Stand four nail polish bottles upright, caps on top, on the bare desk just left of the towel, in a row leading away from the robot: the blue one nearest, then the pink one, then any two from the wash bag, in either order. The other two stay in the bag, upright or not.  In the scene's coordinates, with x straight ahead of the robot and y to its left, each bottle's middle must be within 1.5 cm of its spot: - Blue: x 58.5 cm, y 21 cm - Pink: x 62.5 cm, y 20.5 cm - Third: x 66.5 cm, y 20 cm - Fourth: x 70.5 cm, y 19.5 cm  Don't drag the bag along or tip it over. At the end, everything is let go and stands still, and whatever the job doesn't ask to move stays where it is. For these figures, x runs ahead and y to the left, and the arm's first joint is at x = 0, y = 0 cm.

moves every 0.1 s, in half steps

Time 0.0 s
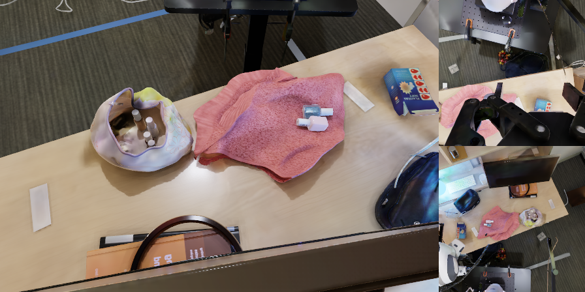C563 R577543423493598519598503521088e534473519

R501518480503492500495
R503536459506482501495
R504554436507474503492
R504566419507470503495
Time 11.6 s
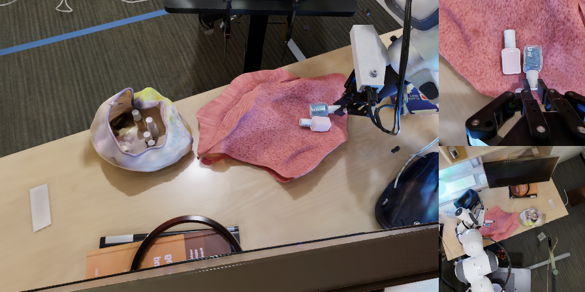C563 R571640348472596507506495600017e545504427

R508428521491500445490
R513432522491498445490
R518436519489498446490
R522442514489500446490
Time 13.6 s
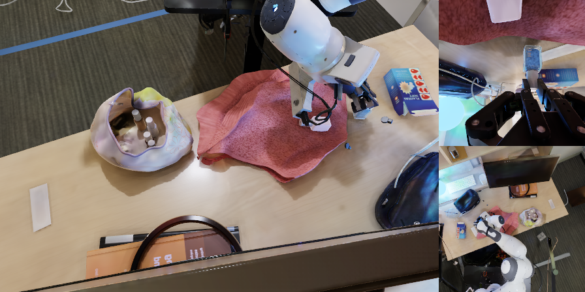C563 R589635349574567498503499600017e492522430

R500524493496504498490
R499520496
R497516495
R495512496498504504490
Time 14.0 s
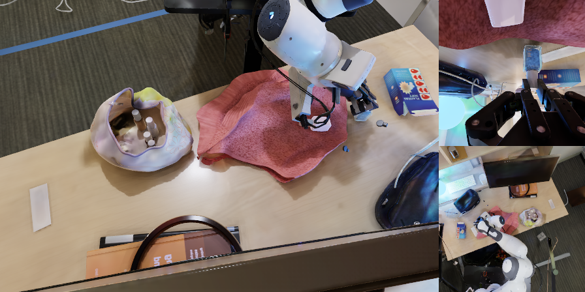C563 R590636349576565498504499600017e491524430

R493512497496504505490
R493512497496504505490
R493512497498504504490
R496512501
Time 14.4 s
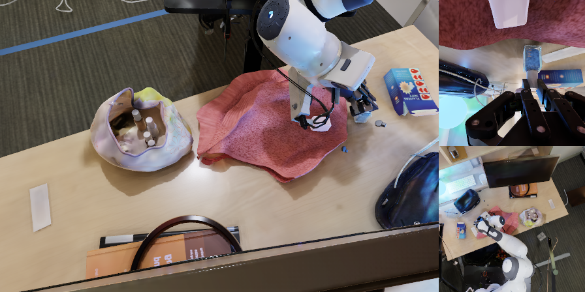C563 R589636348576565496505500600017e491524430

R496512505
R496512505
R496512505
R496512505
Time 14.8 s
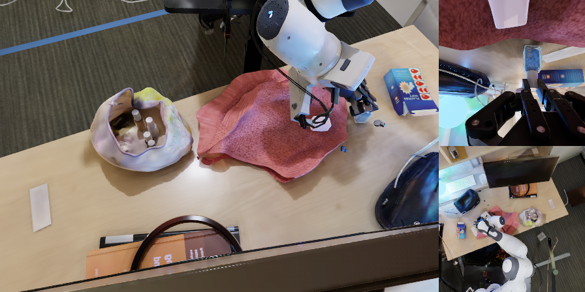C563 R589636348576565496506500600017e491524430

R496512505
R496508505499498506519
R498502504499498506519
R496502505501498504519
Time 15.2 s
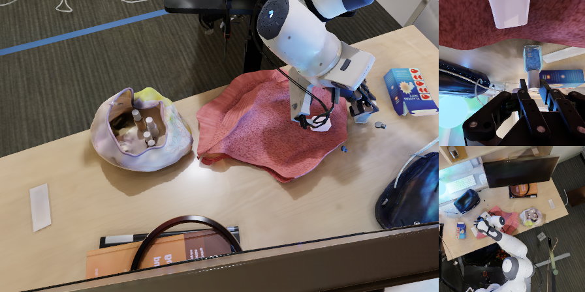C563 R590636348576565496506500600030e491524429

R496500505501498504511
R487482506
R481466508
R465438510501498512500
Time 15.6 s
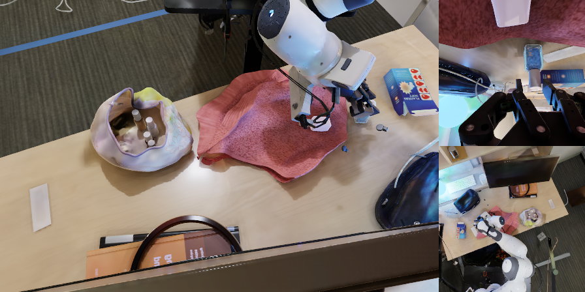C563 R589635347576565495506501600036e491523430

R449412514502498516500
R424416514505496524500
R405430518508496529500
R398450518509494530500
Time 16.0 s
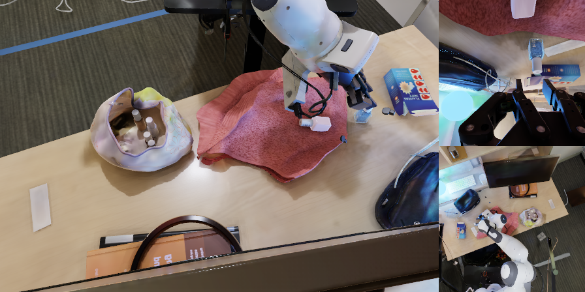C563 R581625345571570493505504600036e491514435

R394476514509496530500
R391498509509496530500
R389514505509496530500
R391516499509494530500
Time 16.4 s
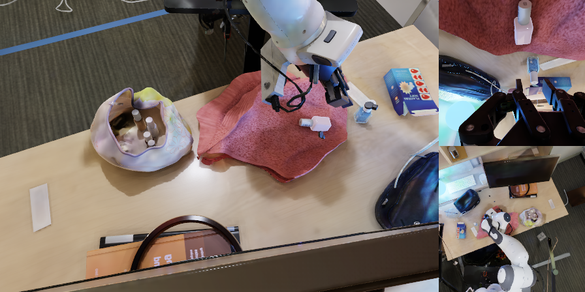C563 R567624344563578494504504600036e493506438

R401514495510494527500
R414510492509496526500
R429506494509496523500
R451502500508496519500
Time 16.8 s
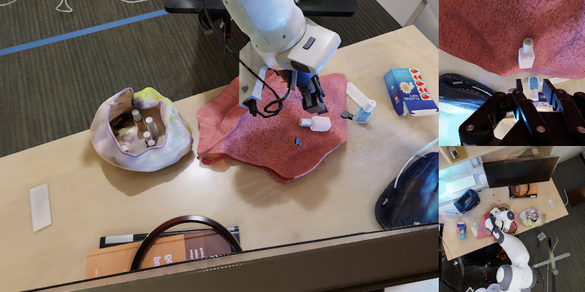C563 R556627342556582495503504600036e494505438

R458500503510496517500
R460500506509498516500
R459500505509498516500
R460498506509498516500
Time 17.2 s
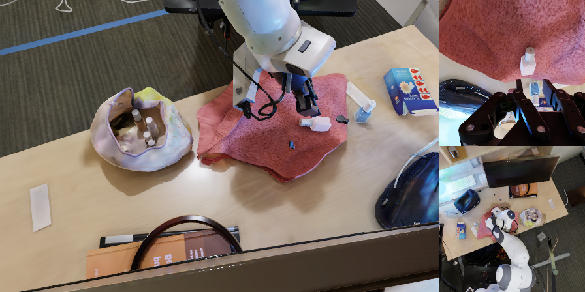C563 R552628341554584495502504600036e495505438

R461498508509498516500
R463498507510498515500
R464498508509498513500
R466496507509498513500
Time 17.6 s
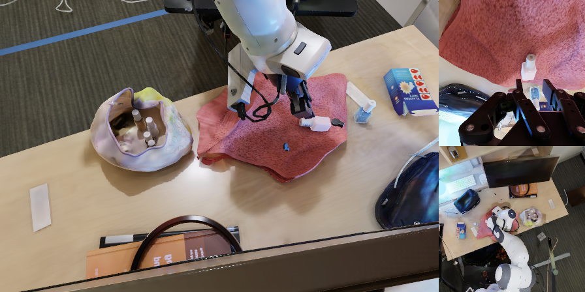C563 R549629340551586495502504600036e496505438

R473496510508498511500
R476496512508498511500
R480494514510498510500
R482494513510498510500
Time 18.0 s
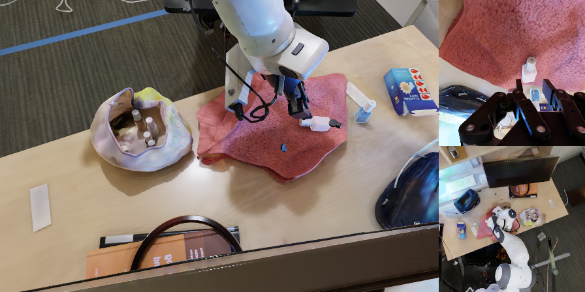C563 R548629340551586496502504600036e496505438

R482494513510498510500
R482494513510498510500
R484494509506500508500
R490494507503500505500
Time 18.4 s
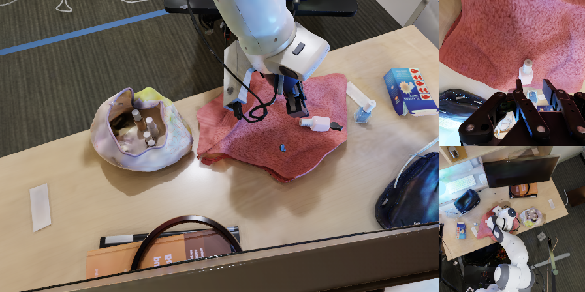C563 R546628341548588498501501600036e497504438

R493498505
R498502504
R501504502
R504504502
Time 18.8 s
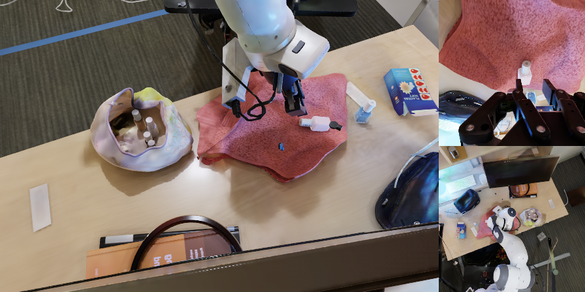C563 R545628341547588499501500600036e497503438

R504504502
R504504502
R503504500
R503502500
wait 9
R514516495492500499500
R524532493483498500500
R530554494476496500500
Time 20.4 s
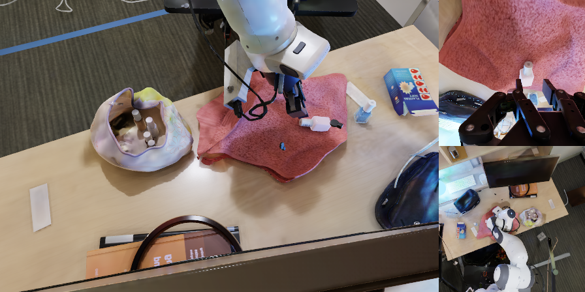C563 R547630341547588495502504600036e497504438

R531564495473494500500
R525554497477494499500
R519548496483494500500
R513540494488496501500
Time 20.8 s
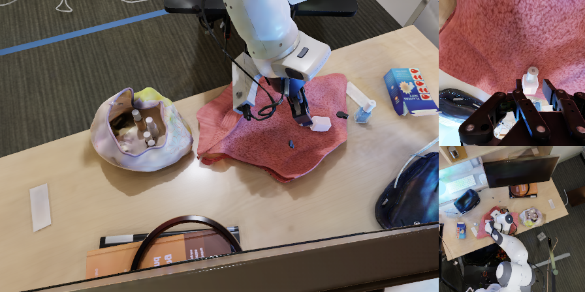C563 R551638341548587487500515599036e495509435

R509536491492496503500
R504528492495496503500
R504526492495498503500
R504524492
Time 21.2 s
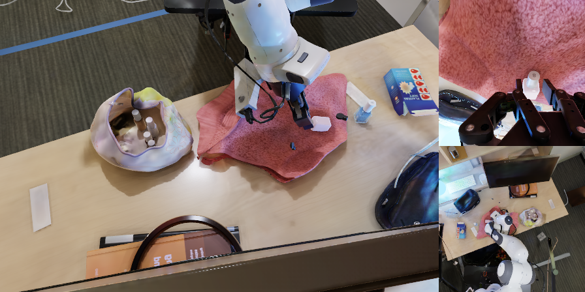C563 R552642340548586485500517599036e494511434

R503524490
R504524492
R500518497
R497512502
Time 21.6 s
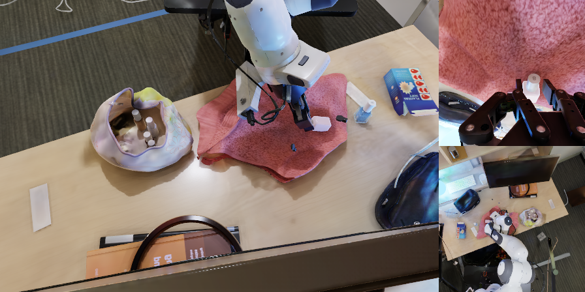C563 R553644341549586485500517599036e494513433

R496508501
R494508502
R496506501
R496506501
R496506501
R496506501
R496506501
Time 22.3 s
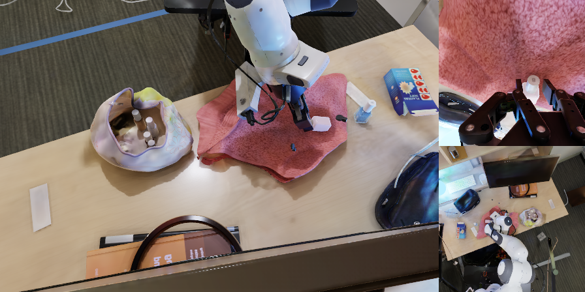C563 R553644341548586485500518598036e494513433

R498504501
hold
hold
hold
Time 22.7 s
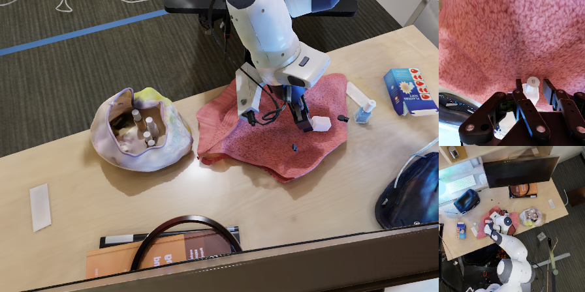C563 R553645341547587485499518598036e495513433

hold
R496498501
R497498500
R497498500
R497496500
R497496500
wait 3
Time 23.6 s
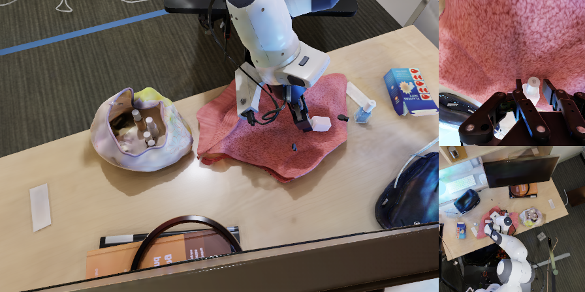C563 R553645340547587484499518598036e495513433

hold
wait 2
R501500502503500500463
R501500502503498500463
R501500502503498500466
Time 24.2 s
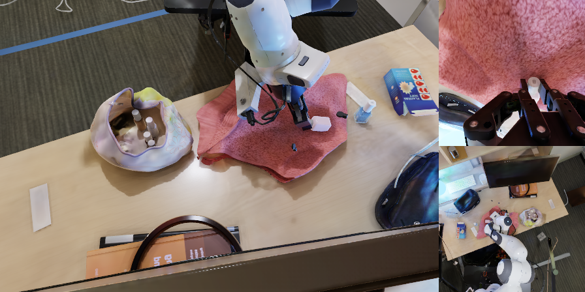C563 R553645341547587484499518598020e495513433

R501500502503498500477
R501500502503500500483
R501500502502500499483
R501484502501504502483
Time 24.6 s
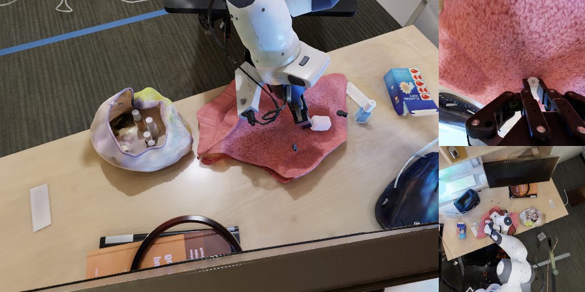C563 R553645341547587485498518598017e495512433

R500468500501508504490
R500460500503522510490
R502456503503536518490
R502458506503546525490
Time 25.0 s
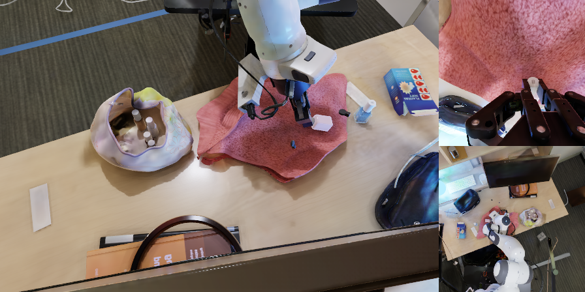C563 R552641340541590483507516599017e501507433

R505458507502552528490
R506458508504554529490
R505456507504556527490
R505458507506556525490
